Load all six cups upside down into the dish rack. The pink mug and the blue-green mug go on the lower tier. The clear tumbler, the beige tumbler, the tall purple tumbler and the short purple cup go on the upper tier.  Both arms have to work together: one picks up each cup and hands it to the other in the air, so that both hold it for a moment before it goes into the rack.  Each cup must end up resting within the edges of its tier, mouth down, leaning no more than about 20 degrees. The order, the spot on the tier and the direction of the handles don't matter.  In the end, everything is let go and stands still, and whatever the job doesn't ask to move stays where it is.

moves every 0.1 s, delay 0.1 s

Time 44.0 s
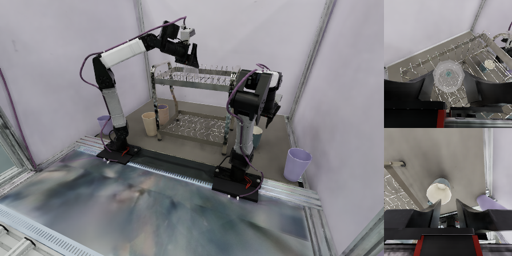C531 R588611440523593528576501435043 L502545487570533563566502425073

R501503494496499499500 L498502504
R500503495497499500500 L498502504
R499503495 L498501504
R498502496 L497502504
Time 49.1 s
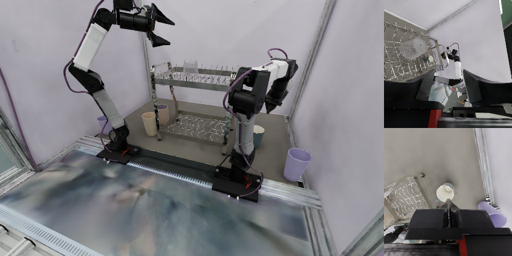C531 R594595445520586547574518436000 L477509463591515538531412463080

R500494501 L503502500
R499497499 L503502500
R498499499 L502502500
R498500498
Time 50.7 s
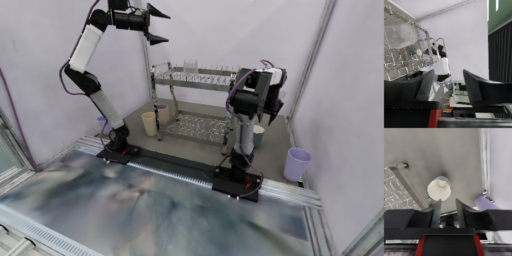C531 R591609440522593529576502436042 L475505458594510531516403481080

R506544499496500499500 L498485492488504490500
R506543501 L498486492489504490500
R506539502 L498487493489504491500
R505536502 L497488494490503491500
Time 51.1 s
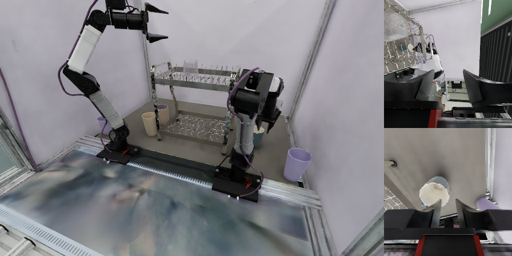C531 R591619439522594525576500435042 L474502456596506528509401490080

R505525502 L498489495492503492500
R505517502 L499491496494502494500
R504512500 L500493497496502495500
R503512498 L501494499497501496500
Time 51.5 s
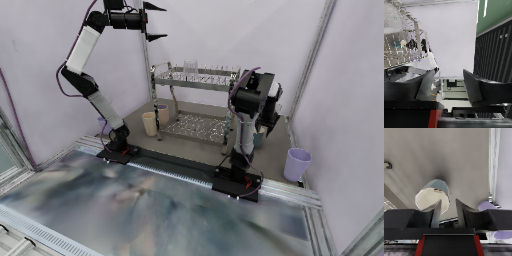C531 R592624440523594527576500435042 L473500455596503526504400496080

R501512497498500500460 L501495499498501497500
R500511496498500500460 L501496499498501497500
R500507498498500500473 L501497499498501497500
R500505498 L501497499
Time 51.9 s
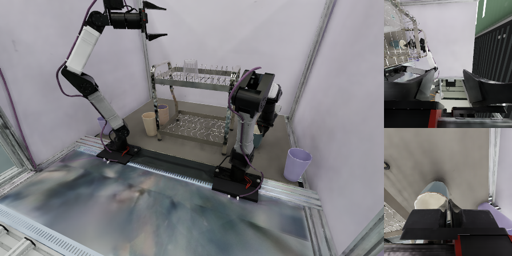C531 R592626440523594526577499436005 L473499455597502526503400498080

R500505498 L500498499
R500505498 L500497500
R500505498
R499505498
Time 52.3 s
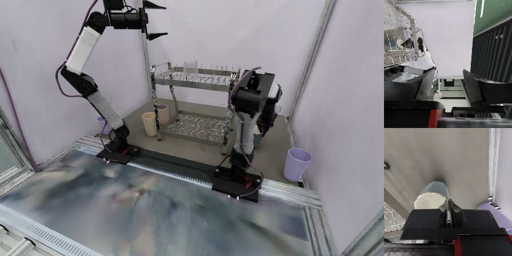C531 R592626440524594526577499436005 L473499455597500525501400499080

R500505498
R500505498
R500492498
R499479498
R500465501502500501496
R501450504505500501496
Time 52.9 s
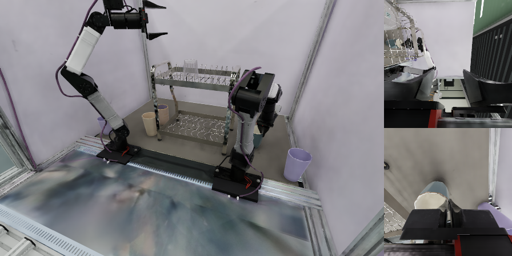C531 R592626440523594525577498436005 L473498455597500525500400499080

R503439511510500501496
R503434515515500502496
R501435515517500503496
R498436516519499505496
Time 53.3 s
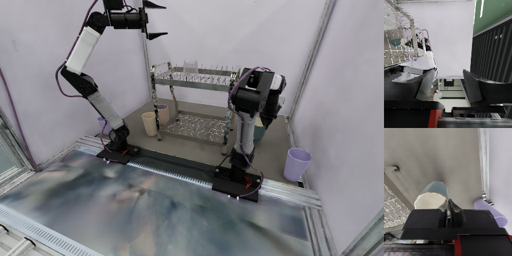C531 R594614441524593528576500435005 L473498455597500525500400499080

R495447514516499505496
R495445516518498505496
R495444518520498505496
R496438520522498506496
